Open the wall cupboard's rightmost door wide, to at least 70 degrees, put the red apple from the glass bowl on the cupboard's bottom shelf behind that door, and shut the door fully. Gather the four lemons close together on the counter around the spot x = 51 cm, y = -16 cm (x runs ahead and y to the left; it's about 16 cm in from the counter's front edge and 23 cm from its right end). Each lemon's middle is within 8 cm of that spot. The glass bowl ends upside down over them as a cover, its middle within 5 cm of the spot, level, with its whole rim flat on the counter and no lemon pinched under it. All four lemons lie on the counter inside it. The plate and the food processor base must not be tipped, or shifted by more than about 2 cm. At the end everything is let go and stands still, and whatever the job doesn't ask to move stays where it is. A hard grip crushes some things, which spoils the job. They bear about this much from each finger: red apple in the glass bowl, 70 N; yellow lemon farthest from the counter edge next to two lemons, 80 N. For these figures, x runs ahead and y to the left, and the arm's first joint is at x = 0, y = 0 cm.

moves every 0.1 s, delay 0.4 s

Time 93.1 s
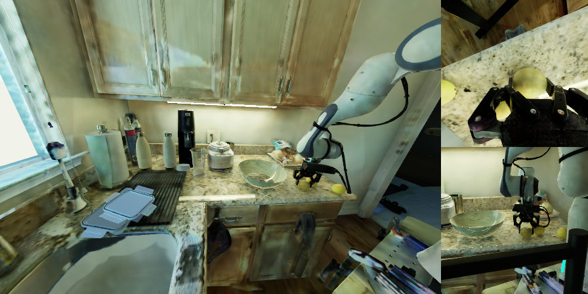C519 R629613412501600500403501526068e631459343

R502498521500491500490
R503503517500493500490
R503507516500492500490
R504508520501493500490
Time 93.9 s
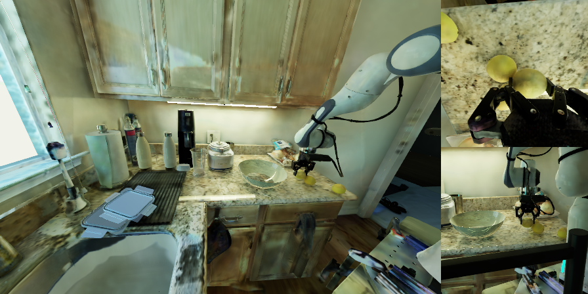C519 R632608431500600500400500495068e634461347

R501507501
R500502502
R498502502
R499503502
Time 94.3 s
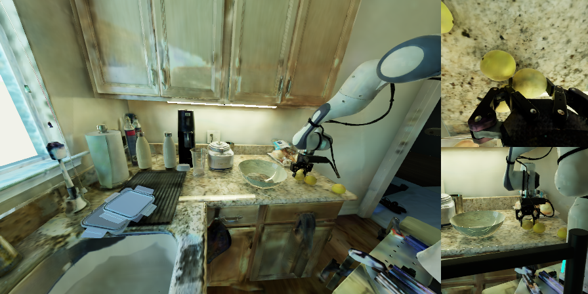C519 R633613432500600499400500493068e633464351

R500505502
R500502502501500500516
R500500502501500500516
R500500502501500500516
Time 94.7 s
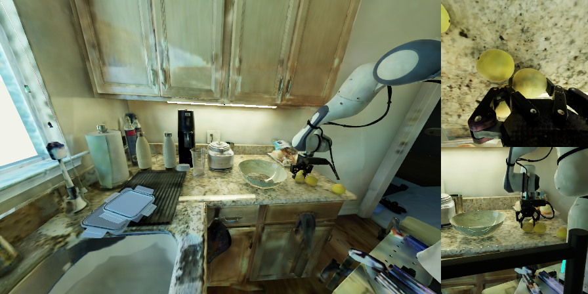C519 R633615432500600499400500493068e633466352

R500499502501500500510
R499498502
R499498502
hold
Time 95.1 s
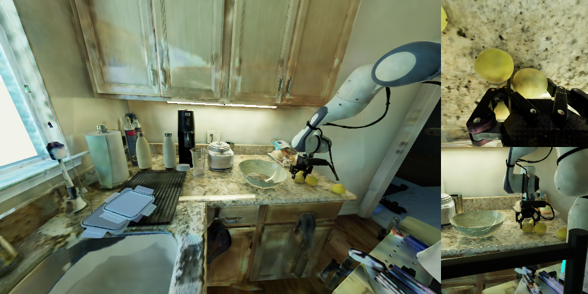C519 R633616432500600499400500493078e632466353

hold
hold
hold
hold
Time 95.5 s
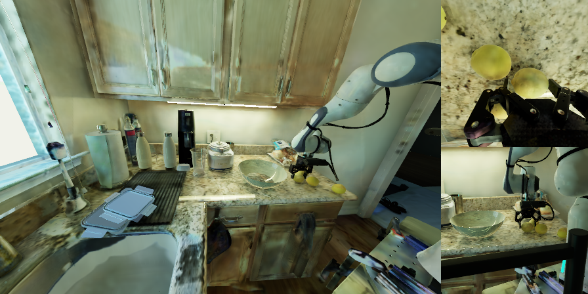C519 R633616432500600500400500493084e632466353

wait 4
R500483500
R500466500
R505450495
R511449490
R522470485
R527487482
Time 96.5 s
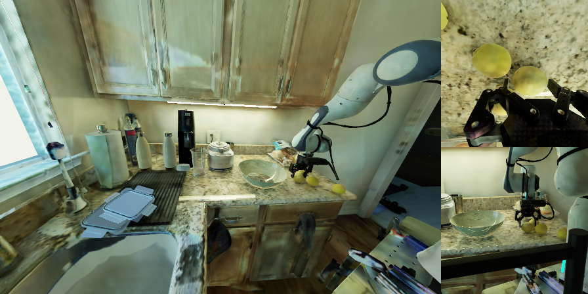C519 R633612433500600500400500493084e634464351

R531500480
R531499481
R528497481
R529498481
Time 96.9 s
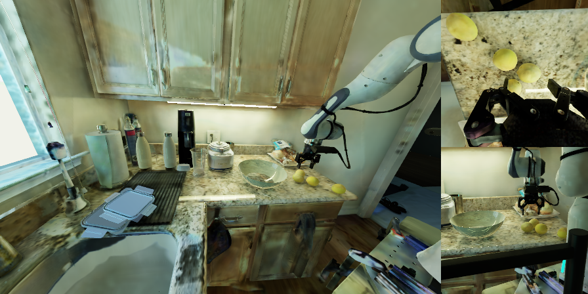C519 R638596429500600500400500493084e640453340

R530499481
R530499481
R530498481
R529499482
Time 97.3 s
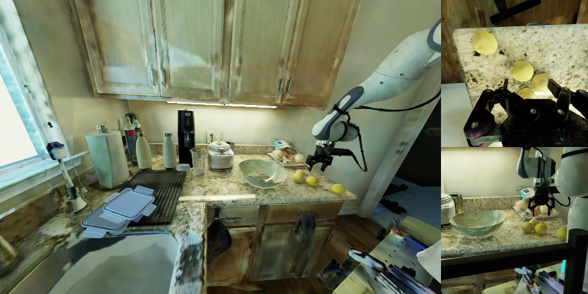C519 R651595421500600500400500493084e646450337

R526499483
R517499489
R513499492
R512500493
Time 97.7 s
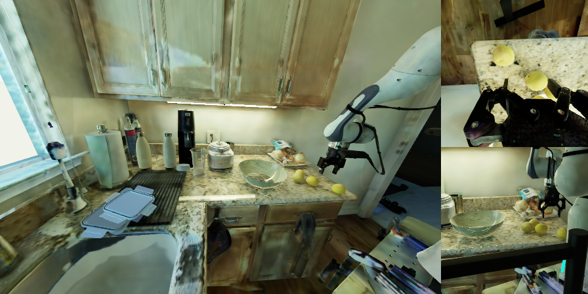C519 R663595414500600500400500493084e652447333

R514500491
R511499493
R508499495
R508500496
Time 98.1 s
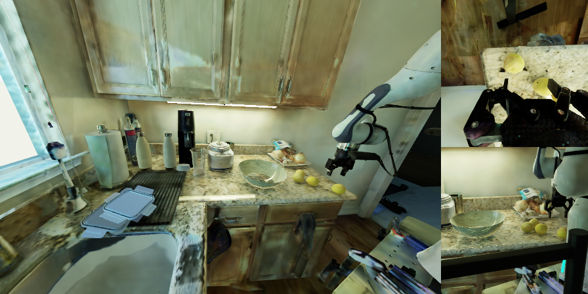C519 R671595409500600500400500493084e655445330

R507499496
R507499496
R507499496
R506500497
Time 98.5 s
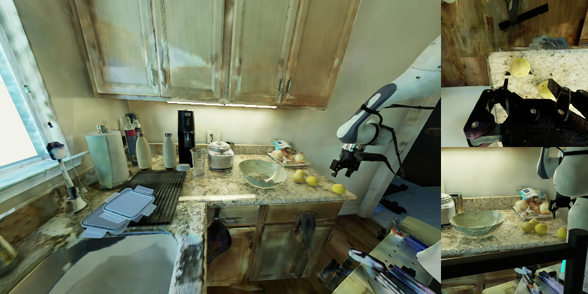C519 R675595407500600500400500493084e657445329

R503500499
hold
hold
hold
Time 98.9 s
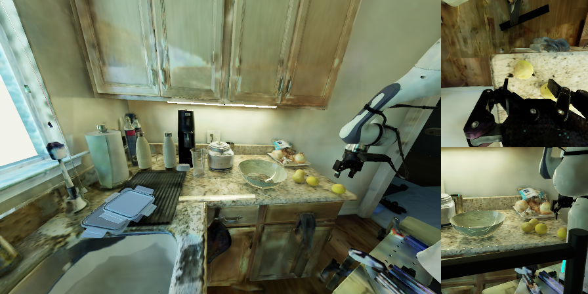C519 R678594405500600500400500493084e658445329

R500515500
R500529499
R500535500
R499528503
R498517504
R501515501
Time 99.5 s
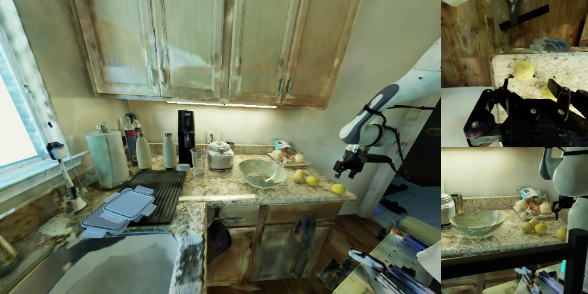C519 R678597404500600500400500493084e657446331

R500512501
R499511502
R499509502
R501509501
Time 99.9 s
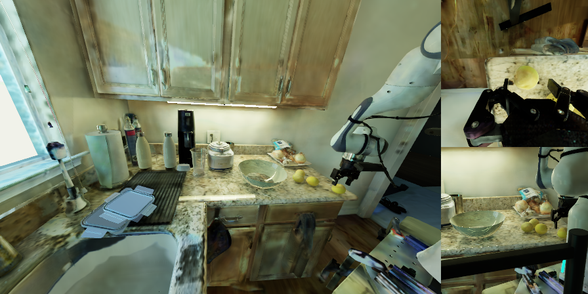C519 R678608404500600500400500493084e652451341

R500508501
R499508502
R500509501
R501508501
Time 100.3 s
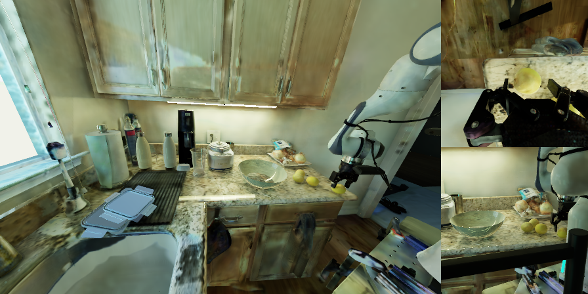C519 R678612404500600500400500493084e652454345

R500504501500499500460
R499501502500499500460
R500500501500500500460
R500500501500500500460
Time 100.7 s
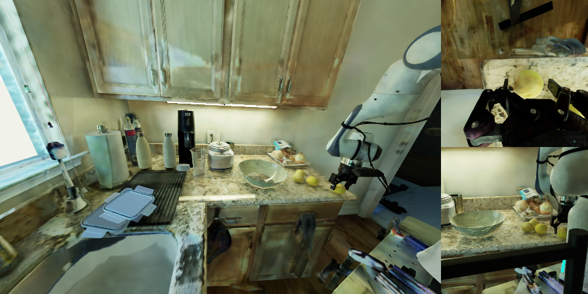C519 R678615404500600500400500493084e652456348

R500500500500500500460
R500500500500500500460
R500500500500500500460
R500500500500500500460
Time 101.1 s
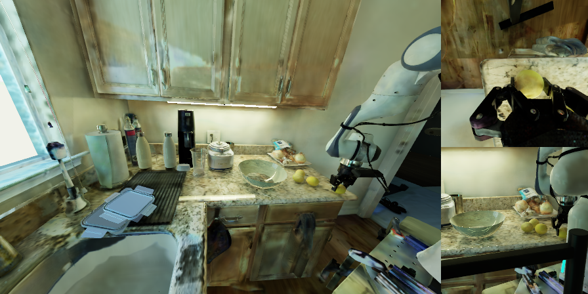C519 R678616405500600500400500492059e651456348

hold
hold
hold
hold
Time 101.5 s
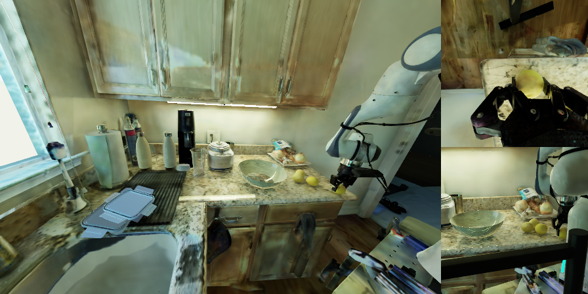C519 R678616405500600500400500492056e652456347

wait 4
R499485502
R497469504
R488469514
R484481521
R484498529
R483502532
R482500530
R483500530499501500490
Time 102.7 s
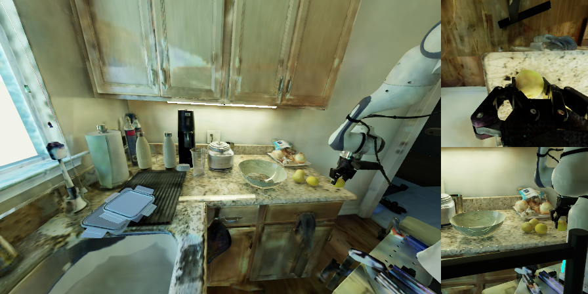C519 R675606409500600501400500492056e651451341

R482500530
R482501531
R485505525
R490509519
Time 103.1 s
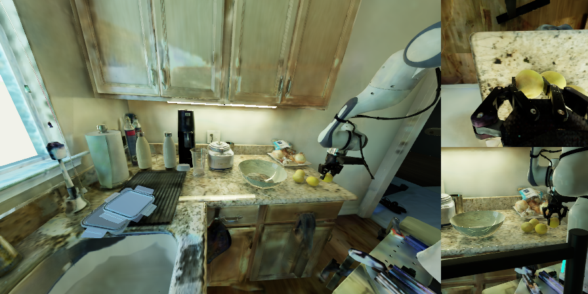C519 R667606421500600500400500492056e646455346

R492510515
R495511509
R498511503
R501511499
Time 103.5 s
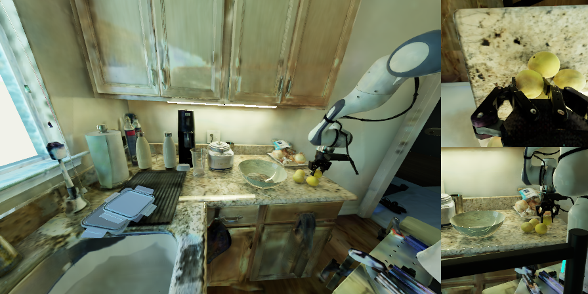C519 R660607432501600499400501492056e642460350

R501509501
R499508501
R499505501
R500505501
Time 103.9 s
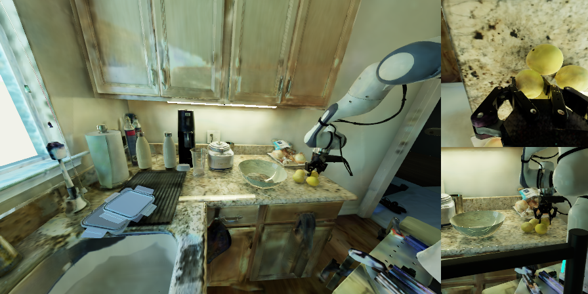C519 R658611434501600499400501492056e640464354

R500506501
R500507501
R500504501501501501516
R500501501501501501516
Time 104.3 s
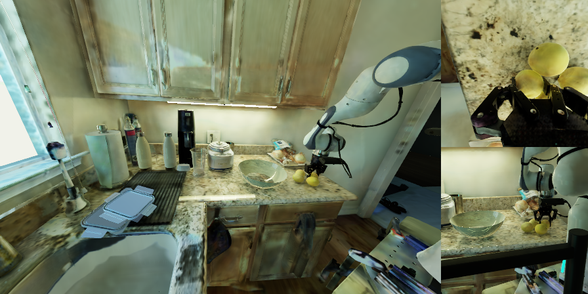C519 R658614434501600499400501492056e640466356

R500500500500500500516
R499500500500500500510
hold
hold
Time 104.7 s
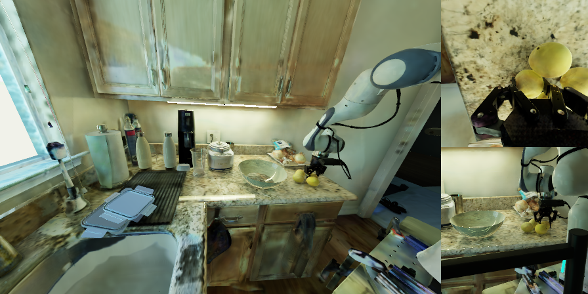C519 R658616434500600499400500493059e640467357

hold
hold
hold
hold
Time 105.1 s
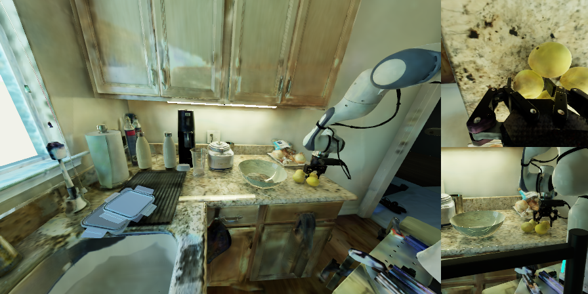C519 R658616434500600500400500493073e640466356

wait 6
R500483499
R500466500
R493450497500499500480
R487449496499499499480
R476469494499499498483
R469487494499499497494
R467498494
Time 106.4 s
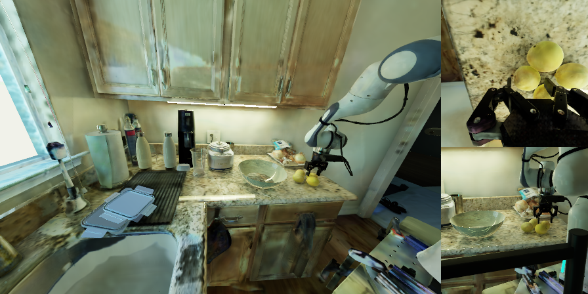C519 R658607435500600500400500493071e641462352

R468498495501499497500
R468495496
R468496495500499498500
R467497495500499497500
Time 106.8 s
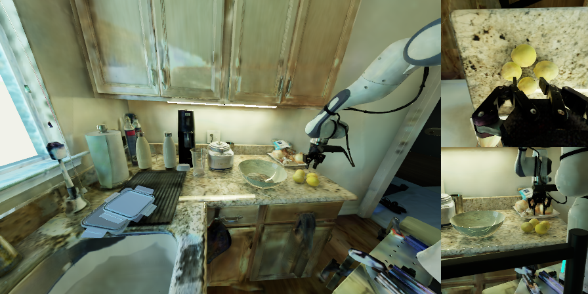C519 R647595433502600500400502491052e641455342

R466497495500499497500
R466497495500499497500
R467497496
R468497497500499498500
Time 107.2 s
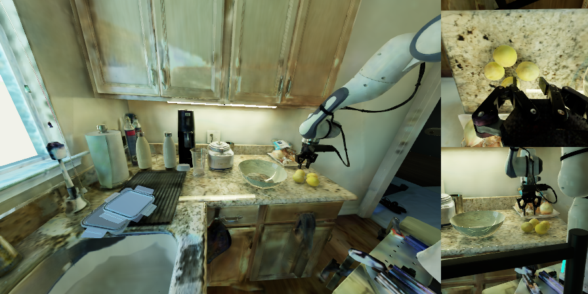C519 R633594430505600501401505489052e637454339

R467498496500498497500
R467498495500499497500
R466498496500499497500
R467497497
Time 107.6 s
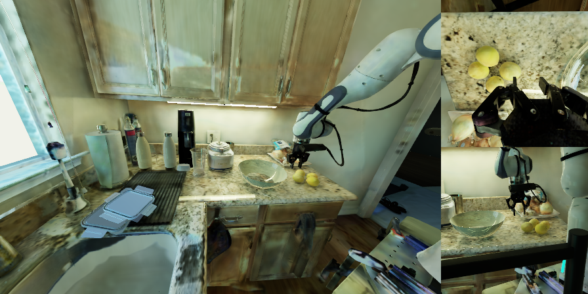C519 R619592428508600502401508488052e632454336

R467498496500499497500
R466498496500499497500
R466498497500499497500
R466497497500499498500e490506501
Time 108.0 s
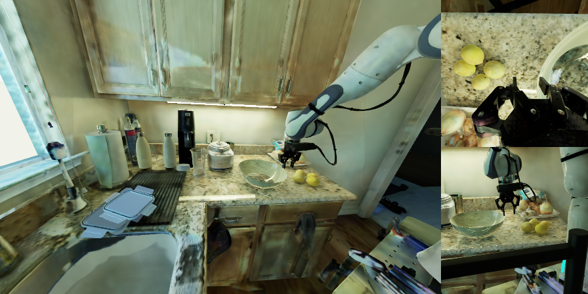C519 R604591426511599502402511486052e627455334

R467497497500499498500e490507501
R468497496500499497500
R466498496499499497500
R464499496500499497500
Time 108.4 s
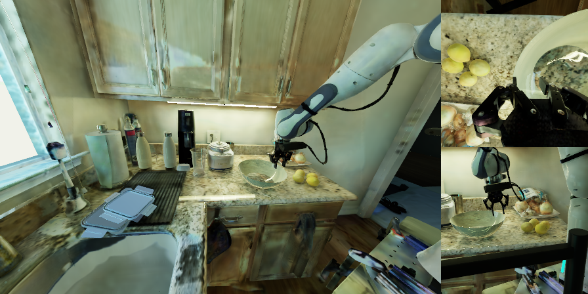C519 R590590423514599503402514484052e622457333

R466498497500499498500
R467497496500498497500
R466497496500498497500
R465497496
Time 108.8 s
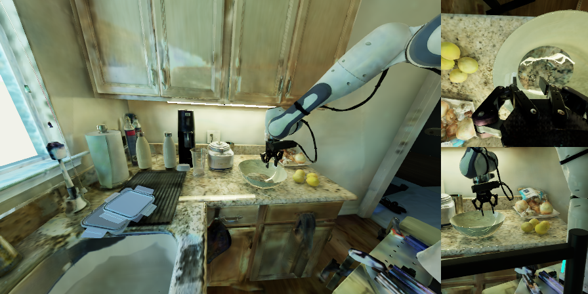C519 R576589421517598504403517482052e617460332

R465498496500499498500
R466498496500499497500
R465498496500499497500
R465498496500499497500
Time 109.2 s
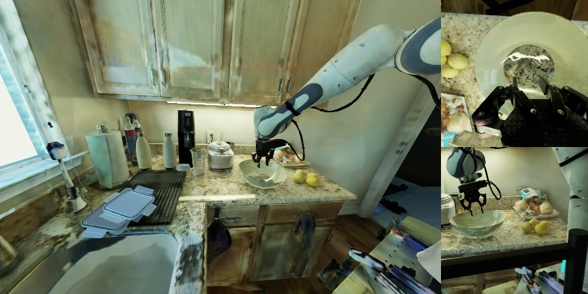C519 R562588419520598505404520480052e611465331

R466497496499499498500
R469497496499499498500
R479499497
R483500498500499498500
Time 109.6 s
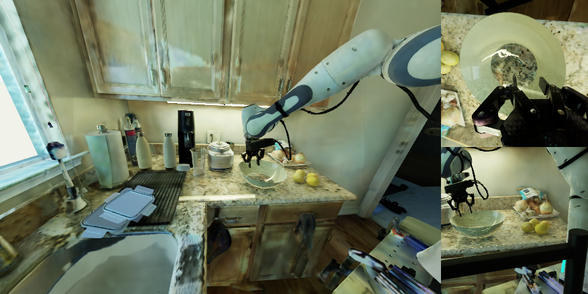C519 R547587417522597506405523479052e605471331

R484500498
R482499497
R487500497
R491499498
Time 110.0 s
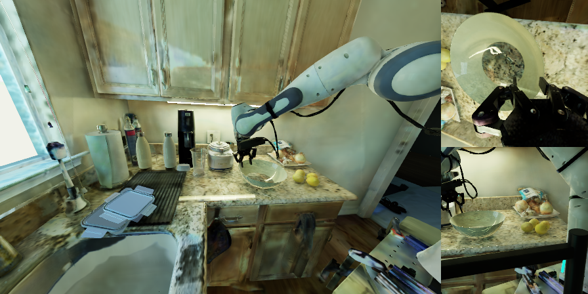C519 R537586415525597506406525477052e601478332

R491499498499499499500
R491500498
R491501498
R492501498
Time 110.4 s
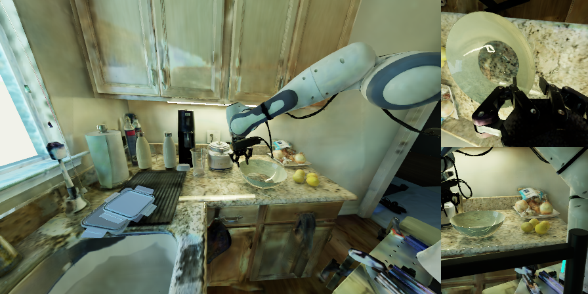C519 R531585414526596507406527477052e598482333

R493500497
R495501498
R498501498
hold
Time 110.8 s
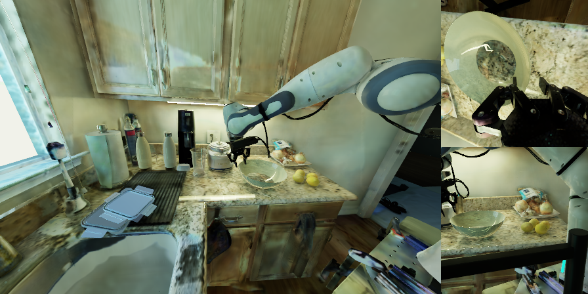C519 R528585414526596507407527476052e597484333

R499501498
R499501498
R498501498
hold
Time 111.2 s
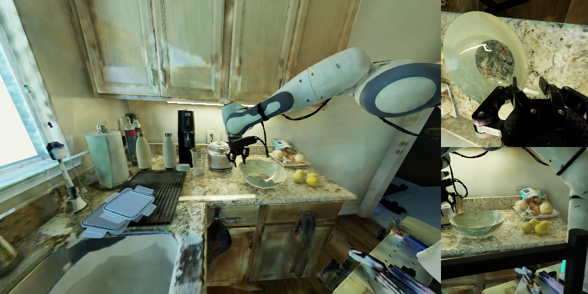C519 R527585414527596507407527476052e596485333

hold
hold
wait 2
R502512501501500495500
R504522501502500491500
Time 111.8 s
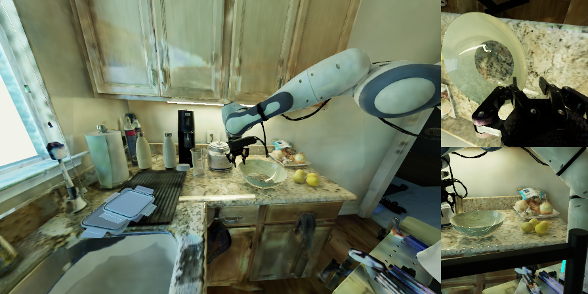C519 R527585413526596506407527476052e596487334

R503526502503500490500
R501516502503500493500
R504506503501500497500
R504506502
R505510502
R503509501
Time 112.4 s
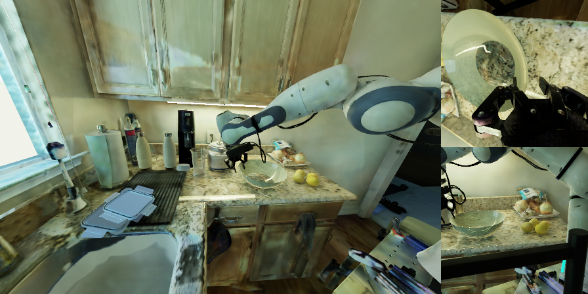C519 R528594413536593509410538476052e593495334

R502506500
R502506501
R502507501
R502508501
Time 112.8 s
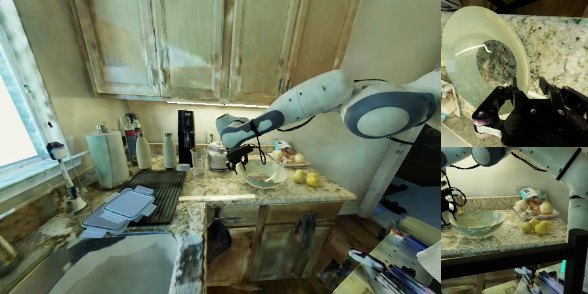C519 R530597414538592509411539477052e592497335

R501505500500500500460
R500502500500500500460
R499499500500500500460
R500499500500500500461
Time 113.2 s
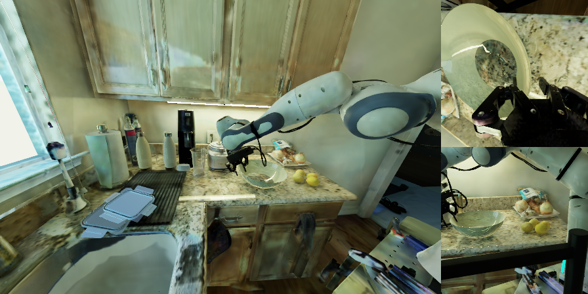C519 R531599414538592509411539477052e592497335

R500500500500500500471
R500501501500500500481
R500501501500500500492
R500501500500500500495
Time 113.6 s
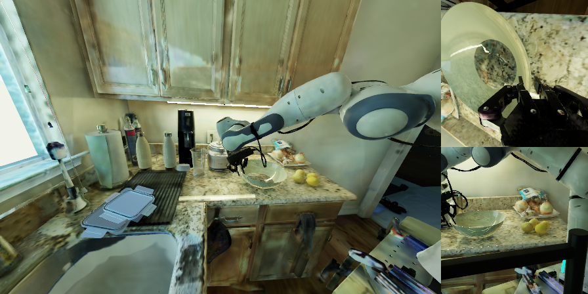C519 R531600414538592509411539476024e592497335

R500501500501500500495
R500501500501500500495
hold
hold
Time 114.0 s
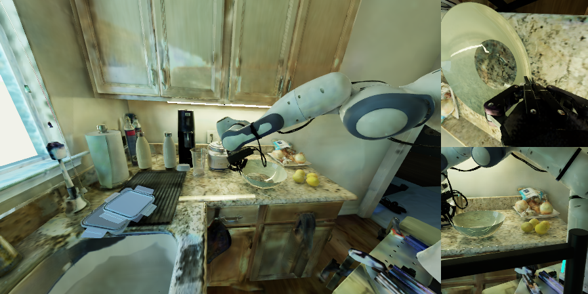C519 R531600414538592509411540477005e592497335

hold
hold
hold
hold
hold
